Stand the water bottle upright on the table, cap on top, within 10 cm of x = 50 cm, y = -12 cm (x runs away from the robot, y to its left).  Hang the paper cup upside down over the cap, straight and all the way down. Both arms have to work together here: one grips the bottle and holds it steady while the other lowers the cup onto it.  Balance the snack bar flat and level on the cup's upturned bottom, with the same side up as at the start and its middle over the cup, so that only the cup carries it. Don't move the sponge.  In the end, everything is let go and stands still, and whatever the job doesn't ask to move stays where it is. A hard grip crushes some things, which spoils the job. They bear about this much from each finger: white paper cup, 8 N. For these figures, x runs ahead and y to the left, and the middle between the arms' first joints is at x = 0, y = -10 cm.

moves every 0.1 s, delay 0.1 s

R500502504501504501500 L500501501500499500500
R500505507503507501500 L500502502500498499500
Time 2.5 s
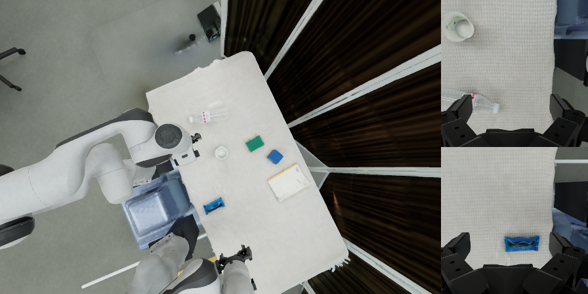C587 R515711151499600498408498462085e407626106 L464714265497600499408497461085e358626220

R499511517506517504500 L500505505500495499500
R498518527509526506500 L500508507500493498500
R498527536512535509500 L500513510500489497500
R499534541513540512500 L500517512500486497500
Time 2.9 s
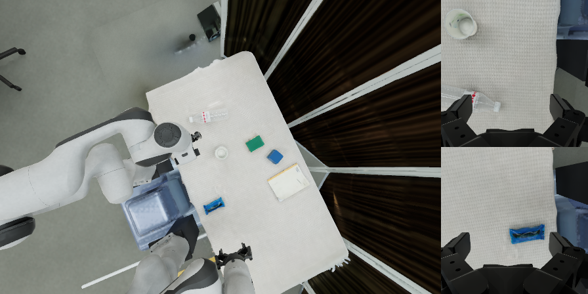C587 R514713155496600505402497478085e408626107 L465714267498600500409498458085e358626220

R499537544512543515500 L500523514500482496500
R499538544511545517500 L500526516500480495500
R500537544510545520500 L501529518499478495500
R500537544510545521500 L501531519498476494500
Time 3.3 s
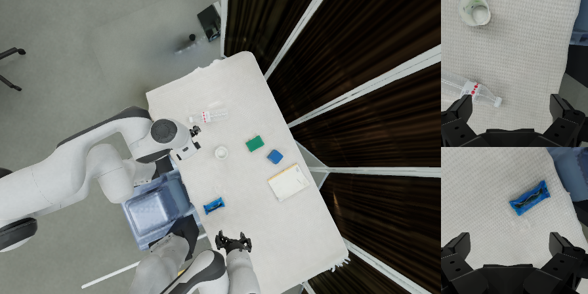C587 R513720167489597520402486514085e414623110 L465717271503600502416503446085e359626218

R500536543509544523500 L502533520497475494500
R500537543508543525500 L503534520496474494500
R499536544507542527500 L503534520496474494500
R498536546507541529500 L503534520495475494500
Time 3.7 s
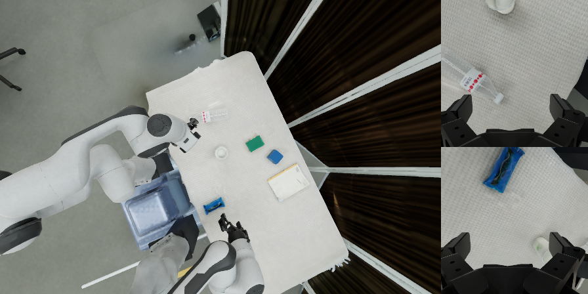C587 R513730181481590540427460556085e426620116 L465724279510599504433510426085e362625217

R499536548506539531500 L503534520495475493500
R500535549505538533500 L503534520495475493500
R502535549504536535500 L503534520494474493500
R503535550503535536500 L503534520494474494500
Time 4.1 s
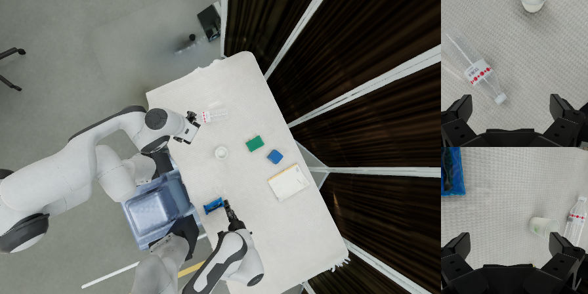C587 R511738194474579556471438573085e439619121 L466731286517598505454513412085e368623219

R503536550503533537500 L503533521494475494500
R502536551503532539500 L503534522494475494500
R501535551502529541500 L502534522493475493500
R500534551503528543500 L502535522493475493500
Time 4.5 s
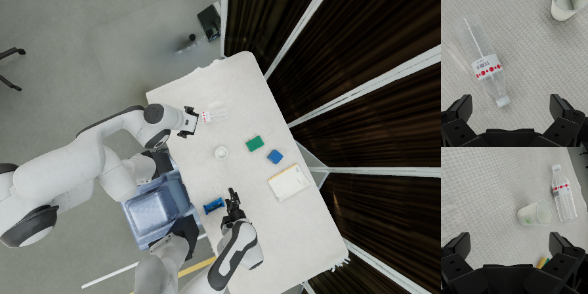C587 R511747207469566569521434572085e455621129 L467738293524597506477512403085e375621224

R501533552502526544500 L501534521493476494500
R502534552502524545500 L502533520493477494500
R501534552502522546500 L503530516493479495500
R502534552502521547500 L505528513494482495500
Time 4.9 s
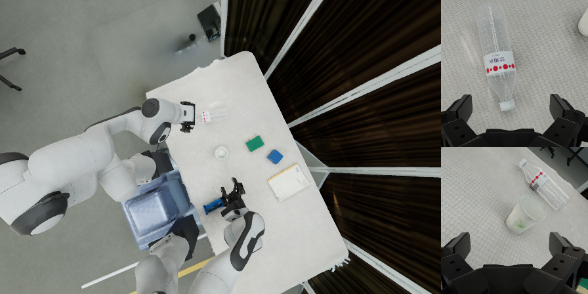C587 R510756220464550579564452560085e471628138 L467745300530595507501507400085e382619231

R502532548502518545500 L505524511495486497500
R502530545502515542500 L506520510495489497500
R504523535502511532500 L506516509496492498500
R505517528502508524500 L506513508498494499500
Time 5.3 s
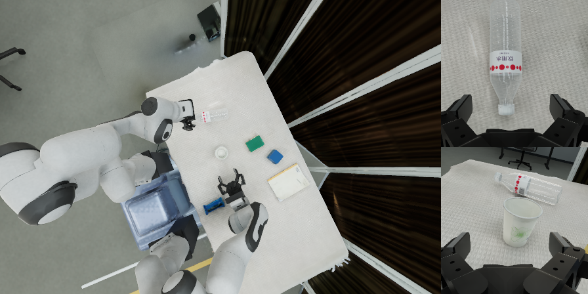C587 R509763231461535585586482547085e484637145 L467750302533594508515502401085e386619236

R505508518502506515500 L505511506499497500500
R505501512502504509500 L504510504
R504497508502503506500 L504509502
R503496506502503504500 L503508502
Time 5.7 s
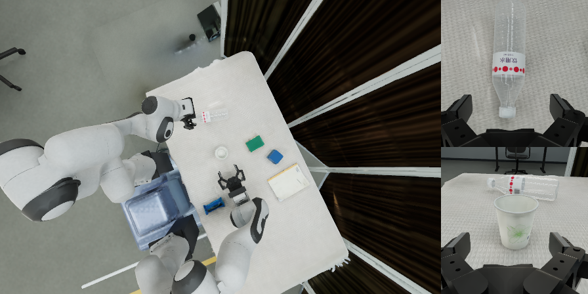C587 R510768236460529587591498542085e491644149 L467751304535594508520501402085e388619239

R503497505502502503500 L503508502
R502497504502502503500 L503508502
R501498503502502503500 L503508502
R501500503 L502506502
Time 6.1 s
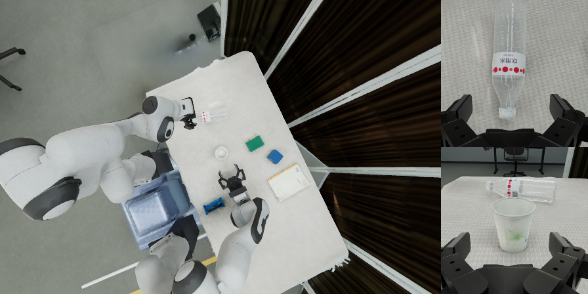C587 R510767237461527588591499541085e491644149 L468752304535594507520500402085e389619239

R500502502 L502504501
R500503501
R500502501
L499497500
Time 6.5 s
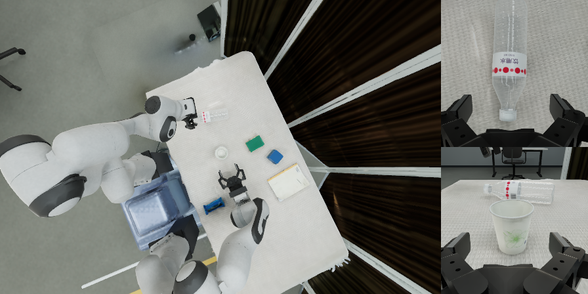C587 R510767238461525589592501540085e492645148 L468754305533594507520500402085e392619241

L499497499
L499497499
L499497499
L499497499
L499497499
L499497499
L499497499
L499497499
L499497499
L499498499
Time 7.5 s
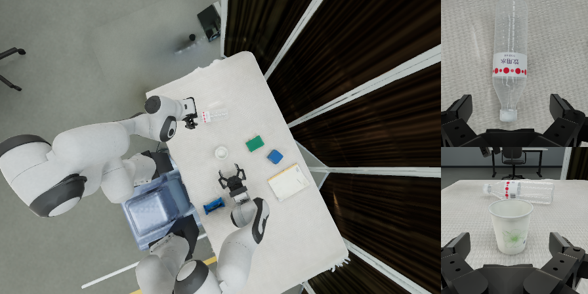C587 R511767238461525589592501540085e492645148 L469754305534594507520501402085e392619241

L498499499
L498500498
L497501498
L497501498
